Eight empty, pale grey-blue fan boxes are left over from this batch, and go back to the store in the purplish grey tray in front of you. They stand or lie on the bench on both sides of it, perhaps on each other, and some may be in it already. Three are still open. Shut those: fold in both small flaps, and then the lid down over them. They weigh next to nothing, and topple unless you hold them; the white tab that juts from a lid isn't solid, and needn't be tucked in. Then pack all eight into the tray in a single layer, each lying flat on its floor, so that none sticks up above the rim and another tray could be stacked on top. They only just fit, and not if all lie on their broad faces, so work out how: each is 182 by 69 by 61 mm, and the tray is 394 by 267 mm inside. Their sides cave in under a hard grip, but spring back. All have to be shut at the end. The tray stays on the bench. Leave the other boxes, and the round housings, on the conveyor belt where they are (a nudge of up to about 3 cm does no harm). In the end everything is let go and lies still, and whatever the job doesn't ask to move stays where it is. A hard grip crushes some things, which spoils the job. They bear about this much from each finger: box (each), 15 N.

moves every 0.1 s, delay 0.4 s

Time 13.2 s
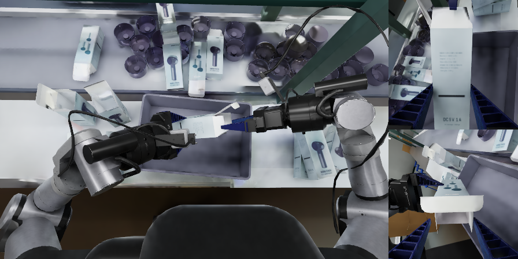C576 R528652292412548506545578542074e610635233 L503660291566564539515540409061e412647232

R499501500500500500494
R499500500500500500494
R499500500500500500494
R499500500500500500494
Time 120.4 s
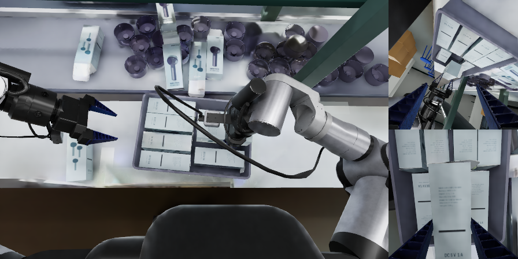C576 R532680294475597503509499600061e601616259 L450659290571570489481534592086e387607234

L480512493510514506500
L480512494510514506500
L481512494510514506500
Re502494501 L481512495509515506500
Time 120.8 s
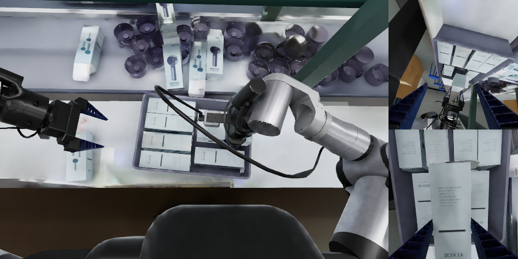C576 R532680293475597503509499600061e601616259 L440664287562578488499516599086e386605232

Re502494501 L481513496509515506500
R502500502 L482513497508515506500
L482514497508516506500
L483514498508516506500
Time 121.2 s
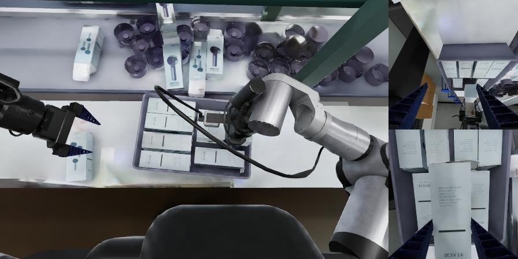C576 R532680293475597503509500600061e601616259 L432669284552585488521501598086e385604230

L484515498507516506500
L484514499506516506500
L485514500506516506500
L485515500506517506500
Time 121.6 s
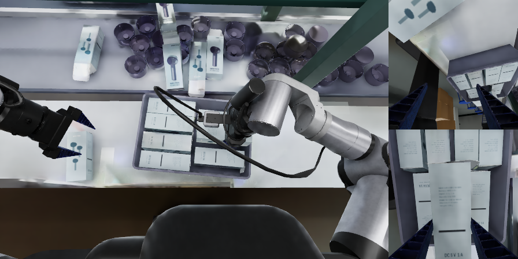C576 R532680293475597503509500600061e601615259 L424674283541590489544491589086e385604230

L486516501506517506500
L487515502506517506500
L487515503506517506500
L487515503505517506500
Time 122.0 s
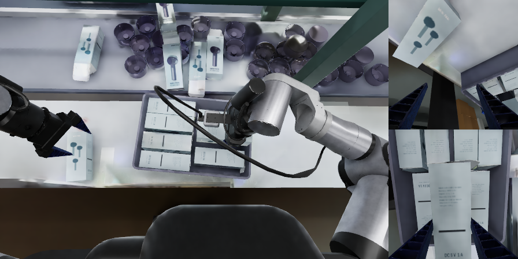C576 R532680293475597503509499600061e601614259 L416680283530595489565488575086e385604230

L488516503504517506500
L489516505505517506500
L495509503503510503500
L495508502502508503500
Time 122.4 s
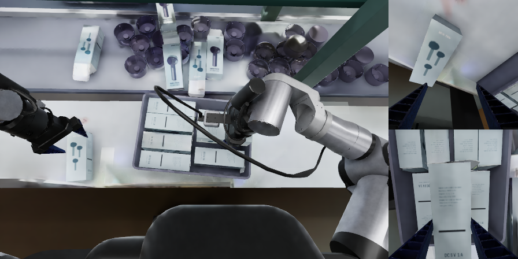C576 R532680293475597503509499600061e601614259 L409687284518598491583490554086e386605230

L492511503503511504500
L495510503503511504500
L498506501501506502500
L499506501501505501500
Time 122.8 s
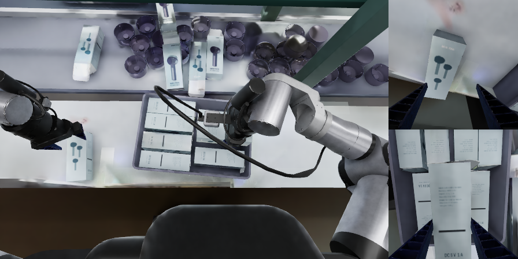C576 R532680293475597503509499600061e601614259 L405691285509599494593494536086e386607231

L497506503502506502500
L497506502501505502500
L498505501501505502500
L498505502501505502500
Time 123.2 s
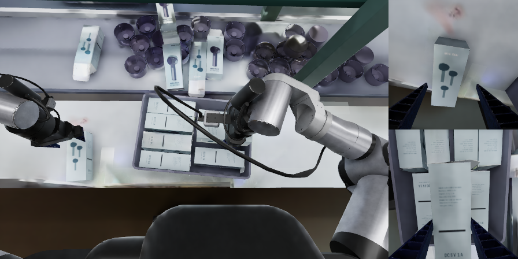C576 R532680293475597503509499600061e601614259 L402694286504600496597497524086e386608231

L498505502501505501500
L498505502501504501500
L498503501
L501502500
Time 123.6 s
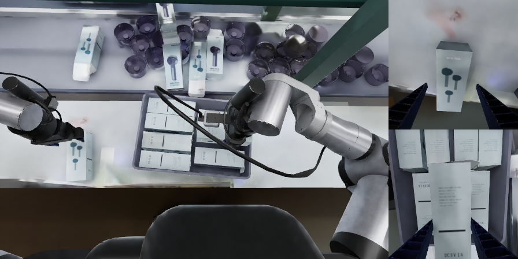C576 R532680293475597503509499600061e601614259 L401696287501600497598499517086e386608231

hold
hold
hold
hold
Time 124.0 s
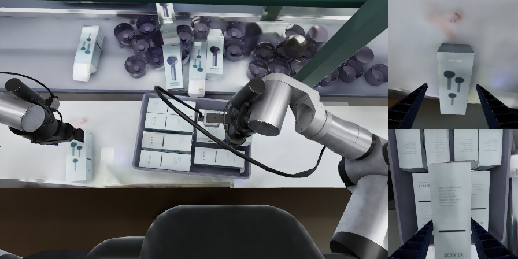C576 R532680293475597503509499600061e601615259 L400698287499600498599501512086e387609231

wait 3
R500515500 L500510501
R500530500 L501520501
R500530497 L501520499500501500500
R500529498 L500519499501501500495
R499534499500501501500 L499522499500500500495
R500531497 L499520498499500500494
R499516486 L499510500500500500494
R497506477 L499501501501500500494
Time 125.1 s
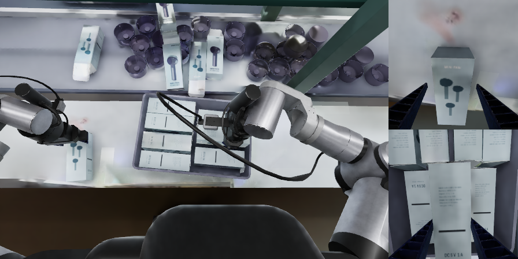C576 R532690294475597503509499600061e601619257 L400705288499600500599501511085e388613232

R497504472 L499500500500500500494
R498504472 L499499500500500500494
R498503483 L499499500500500500494
R499502494e500506496 L499499500500500500494
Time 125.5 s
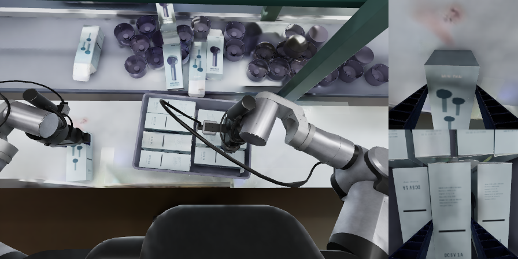C576 R532699291475597503510499599061e601623255 L401711288499600499599501511076e389616232

R501501509e496505500 L499499500500500500494
R500500520 L499500500500500500495
R501499527 L499500499500500500495
R500498527 L500500499500500500507
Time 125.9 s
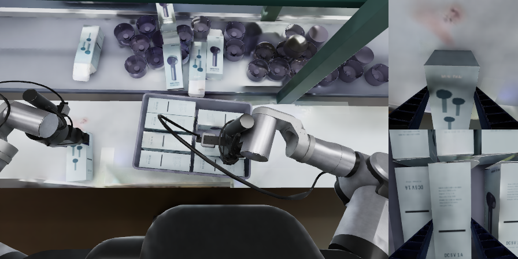C576 R532700283475597503510499599061e603625252 L400711288499600500599501511069e389616232

R500498527 L500486500
R500499527 L501472501
R501499527 L499480502
R501499526 L501494501
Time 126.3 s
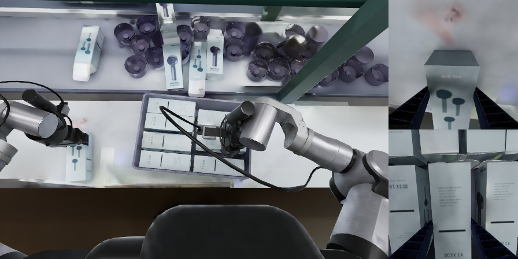C576 R533701290475597503509500600061e601625254 L400711287499600500599501511068e389615232

R500499516
R498500505
R497500494
R497500487
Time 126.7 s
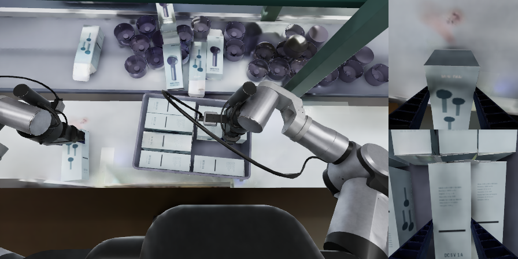C576 R534701301475597503509500600061e597624257 L400704288499600500599501511068e387611231

R499507490
R500515496
R500512498 L507488500502497499500
R499506498 L515474501504494498500
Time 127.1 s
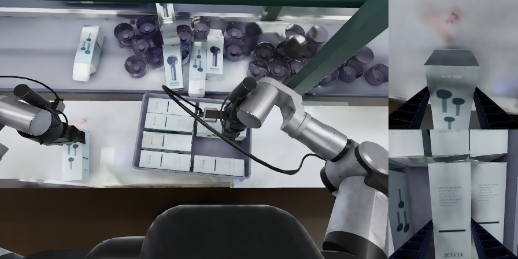C576 R533700302475597503510499599061e596624258 L400704288500600500599500511068e387611231

R498503500 L518468504505495498500e494486490
R499502499 L512481503503498499500e497495494
R499501499500499500514 L513483505504497498500
L517476507506495497500
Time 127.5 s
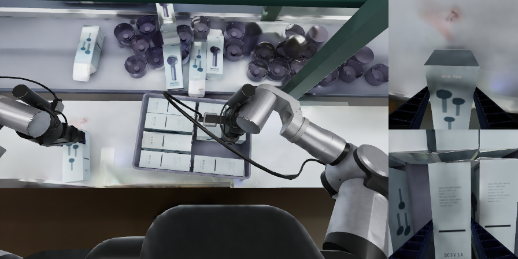C576 R533704300475597503510499599061e597626257 L402700287500600501599499515068e386609230

R499500499500500500496 L521471511508495496500
R499500500500500500494 L513483506505497497500
L515486509505498497500
R499499500 L521482515507496495500
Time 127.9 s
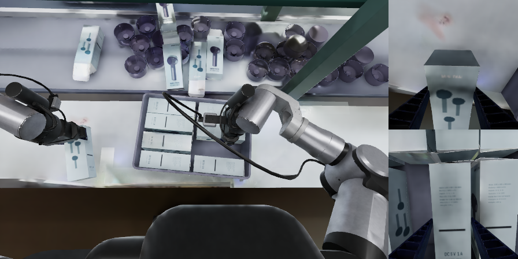C576 R533705300475597503509499600070e596626257 L408690288503600507598496521068e385605227

L525477519509496494500
L515486512506498496500
L517490513506499495500
L523489518508497493500
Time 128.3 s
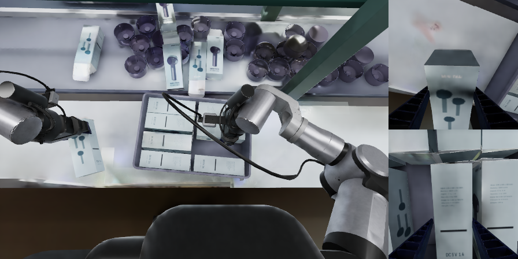C576 R533705300475597503509499600066e596626257 L415682292508598516596488527068e384600226

R500499500 L528486521510497492500
R500495500 L528489521510498492500
R500491500 L530491521510498491500e502519501
R501489501 L528493519509498492500e503520501
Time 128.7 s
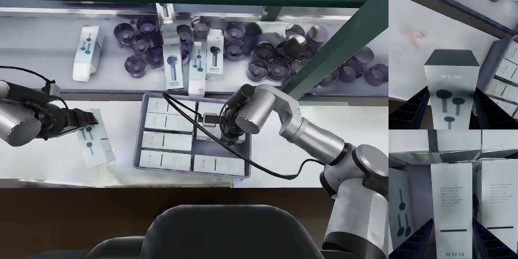C576 R533705300475597503509499600067e596626257 L424676298514596526593478529068e383600225

R501479501 L528494517509498491500
R501468500 L530494517509499491500
R500466502e503491503 L529496515508499491500
R496470503500505503510e502495501 L531496513509498490500
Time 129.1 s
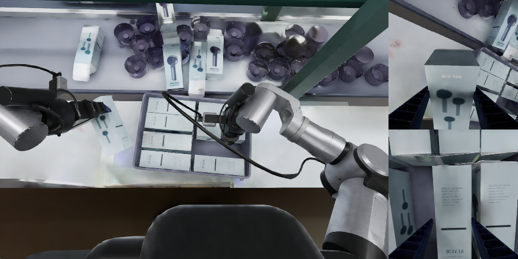C576 R533702300475597503509500600067e597625257 L435672307524589539588463529068e384604225

R490471504498510507510 L533496511509498490500
R492475504497509506505 L530496509507499491500
R492474505498509506500 L531496507507499491500
R491472505497511507500 L535496506508498489500
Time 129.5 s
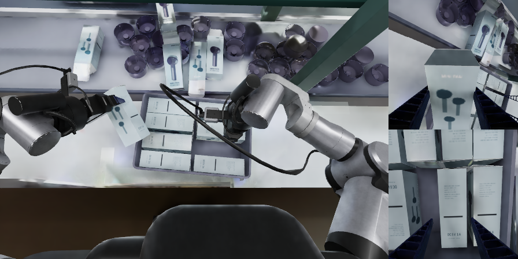C576 R533691300474597503511500599069e598621258 L447670313534579551582448526068e386612225

R492474505497510506500 L533496504507499490500e514532494
R492475506498509506500 L532496501507499491500e516533493
R491473505497510507500 L534494501508498489500
R492473505497510506500 L534494499507498489500
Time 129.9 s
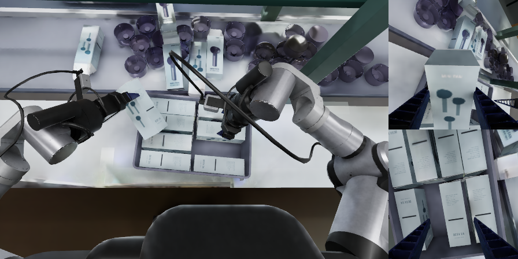C576 R528679301465594503525507597076e598619259 L460668317542567561573435522068e389621224

R493474506498509506500 L533494497506498490500
R493473506497509506500 L536492495506498489500
R493475506497509506500 L534493494506498490500
R496485504499506504500 L521496496503499494500
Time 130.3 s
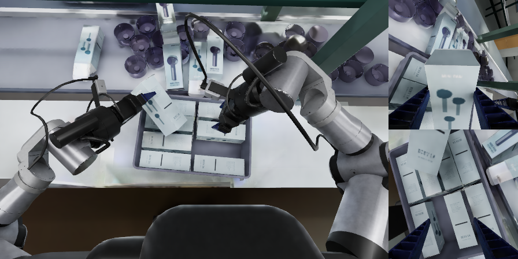C576 R524668303456590504538514592076e599617260 L474666318549553569562423516068e396635221

R497489503499505503500 L517496496502500495500
R497488502499505503500 L517494497504499495500
R497488503499505503500 L518495495503499494500e520517489
R498490503499504502500 L515496496502499495500
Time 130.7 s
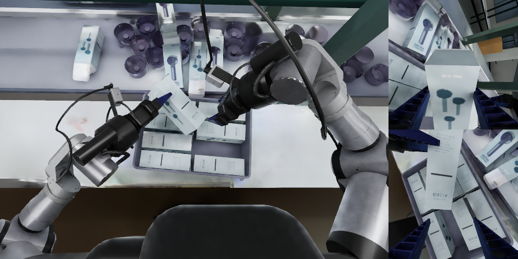C576 R520658305449586506547522586076e599614261 L486664317553541574550414511068e405647216

R498492503500503502500 L511496498502499497500
R499494502500502502500 L509497498502500498500
R499495501499502501500 L507497498501500498500
R500496501 L506498498501499498500
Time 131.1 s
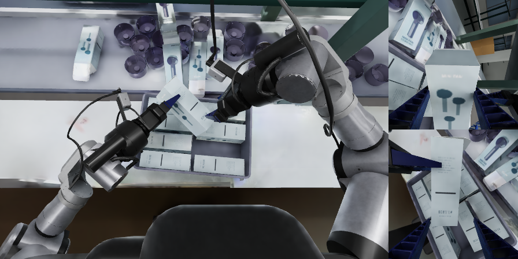C576 R519654306446584508552525582076e599614261 L493662315555534576544411508068e411652213

R500496501500502501500 L506498499
R499496501 L507498499501500498500
R499497501500502501500 L506497499
R500497501 L504498499501500498500
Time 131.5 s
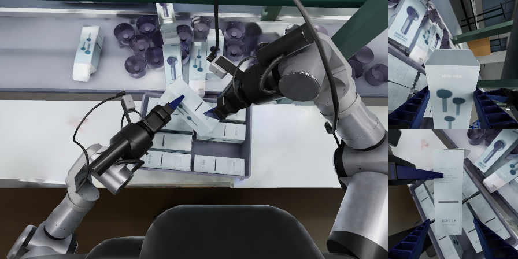C576 R518651306445583509554527580076e599613261 L496661314555531577541409507068e415655211

L502499500
hold
hold
hold
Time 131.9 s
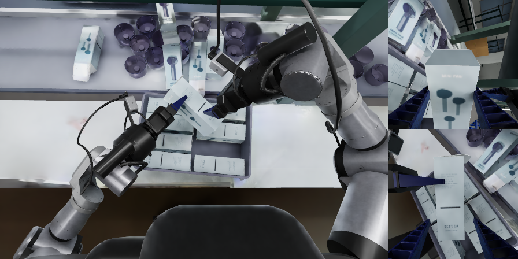C576 R518650307444582510555528579076e599613261 L498661314555529578540408507068e417656210

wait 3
R492510501
R485520502
R481527500500498500495
R482526500500498500495
R490516499500499499494
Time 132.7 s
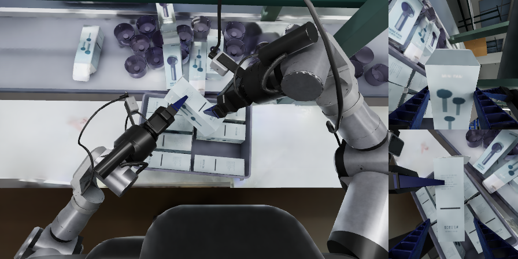C576 R517650307444582511556528578076e599613261 L498660314556528578538408506068e418656210

R497506499500500499494
R499502500500500500494
R499501500500500500494
R500501500500500500494
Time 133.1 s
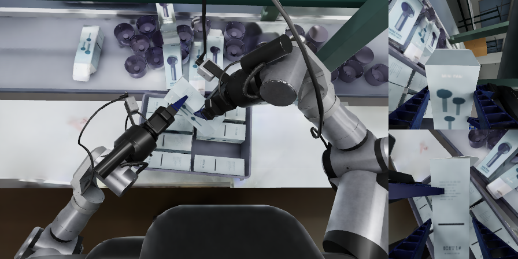C576 R511659308443582511554527579071e595617262 L498660314556528578538408506068e418656210

R500502499500500500494
R500502500500500500494
R500501500500500500495
R500501500500500500495
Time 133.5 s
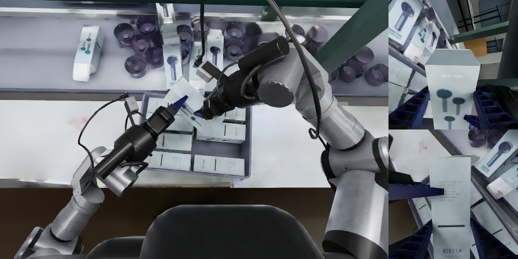C576 R510659308443582511555527579063e594618262 L499660314556528578538408506068e418656210

R500501500500500500507
L500500499500500500518
L500500499500500500518
L500500500500500500510
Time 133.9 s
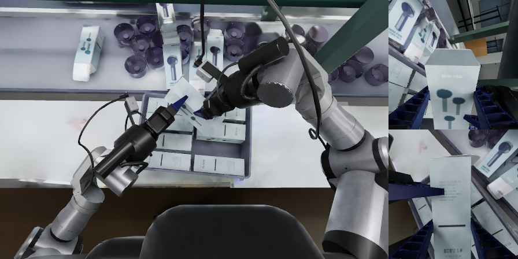C576 R510659308443582511555527579061e595618262 L498661314556528578538408506068e418656210

hold
hold
hold
L492496488
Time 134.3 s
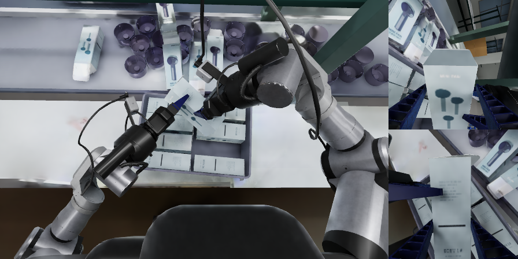C576 R510660308444582511555527579061e595618262 L499660314556528578538408506084e417656209

L484492476
L481491474
R509507492502494495500 L477490484499503507500
R518515485504488490500 L473489492497506514500
R523519480505486489500 L470485499498507517500
R523519478505486489500 L470484501499507518500
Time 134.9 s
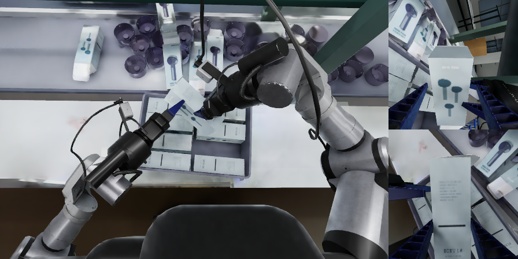C576 R510660308444582511555527579061e595618262 L495659309556528578539408506085e414654205

R523520477505486489500 L468484505500506518500
R522520477505486490500 L468485507501506517500e476458516
R515512485502492494500 L479491506502503511500e489478507
R514512485501492494500 L478492509502502510500
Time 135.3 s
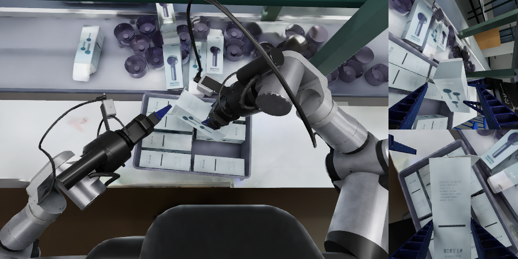C576 R517665301452588507543516589061e597617261 L483655304556542571556417506085e398640210

R520516480503487492500 L471491510502503515500
R515513484502491494500 L478491511503501511500
R515512484501492494500 L479493510503502510500
R520516480502488492500 L471493512504503514500
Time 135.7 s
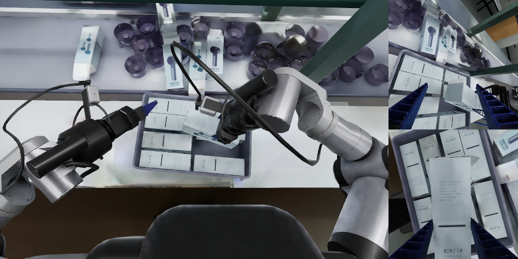C576 R523671294461592505530507595061e601617258 L474650305552551569570429500085e389626216

R515513484501491494500 L478493511504501510500
R506505494500497497500 L479495509504502511500
R503501500 L470495510505503515500
L466495510506503516500e496485492
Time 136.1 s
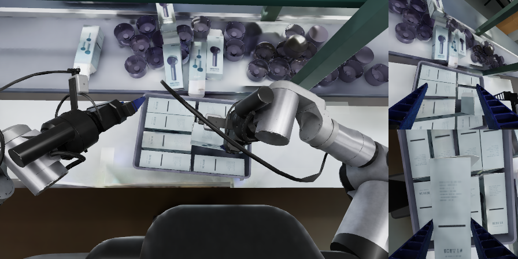C576 R531678287470595503514501599061e604617256 L463647309544558568583445494085e384614218

L467498507506504516500e497490490
Re503493501 L480500503503502509500
Re503493501 L482500500503501508500
L479500499504503511500
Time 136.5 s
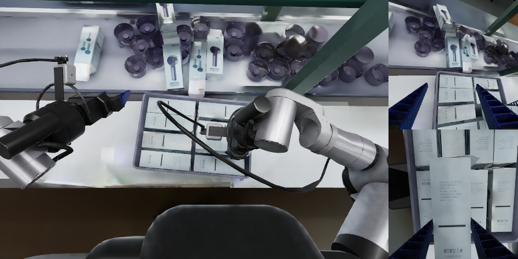C576 R533680284474597502508500600061e605617255 L452644314535561571592463486085e383606217

L481501499503503510500
L489500500502501506500
L491500499502501505500
L490501497501502505500
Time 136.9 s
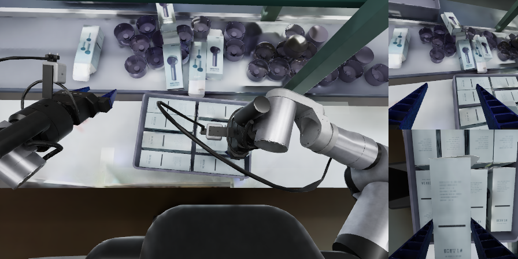C576 R533680284474597502508500600061e605616255 L443644315528561574596480480085e382603214

L490501497501501505500
L492500498501501504500
L494500498501501503500
L494500498501501503500
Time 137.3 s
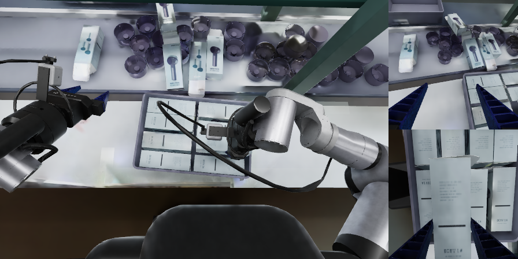C576 R533680284474597502508500600061e605616255 L438645315524561575597490477085e381601211

L494500498501501503500
L494500499501501503500
L495501499501501503500
L498500500
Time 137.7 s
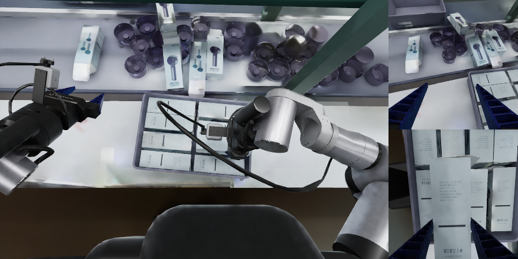C576 R533680284474597502508500600061e605616255 L434645314522562576597496475085e381601209

hold
hold
hold
hold
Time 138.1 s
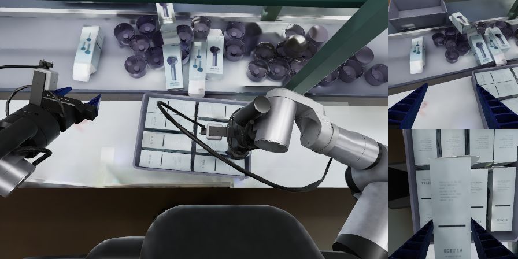C576 R533680284474597502508500600061e605616255 L432645313521561576597500474085e381601207

R500515500501500501500
R500530500
R501530497
R499529498499500501500
R500533499
R501530498
R501518508
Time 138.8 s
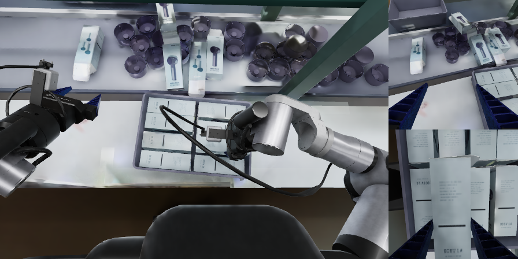C576 R534687284474596503508499600061e606619253 L432645313521561576596500474085e381601207

R501510519
R500504514
R499502504
R499501495e502505495
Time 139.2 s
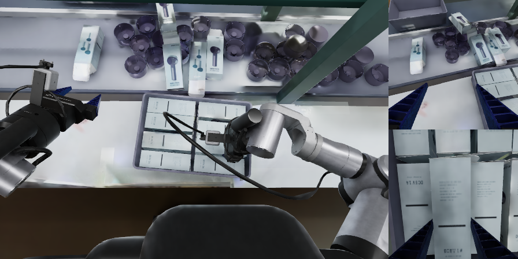C576 R534698285473596503508500600061e605624251 L432645313521561576596500474085e381601207

R499501489
R498504491
R499507498
R500507499
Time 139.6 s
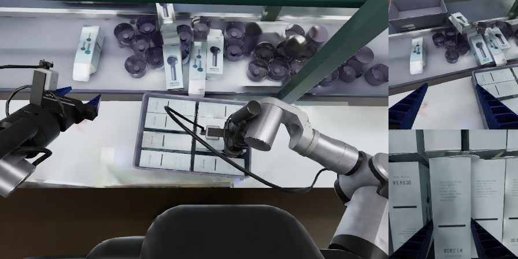C576 R534700288473596502509500600061e603625252 L432645313521561576596500474085e381601207

R499506499
R499503500500500501514
hold
R501500500500500500496
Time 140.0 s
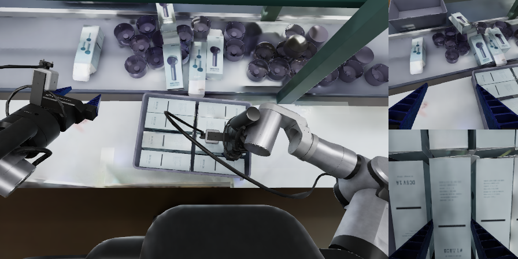C576 R534702286473596503509500600061e604626250 L432645313521561576596500474085e381601207

R501500500500500500494
R501499500
hold
R500493500
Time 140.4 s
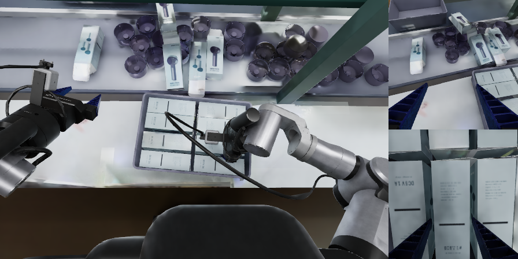C576 R533703286472596503509500600069e604627249 L432645313521561576596500474085e381601207

R500487500
R499469501
R499455501
R498451506503506504522
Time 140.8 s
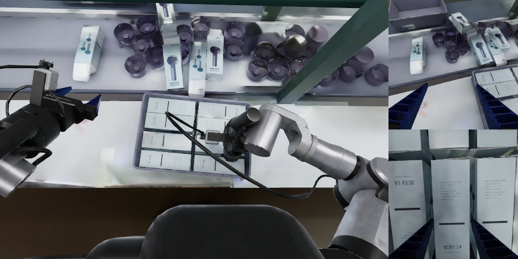C576 R534703286472596502509500600065e604626250 L432645313521561576596500474085e381601207

R498453507504513507522
R500456507505515508511
R501459508505514509500e515491487
R504462510505514509500e515492485
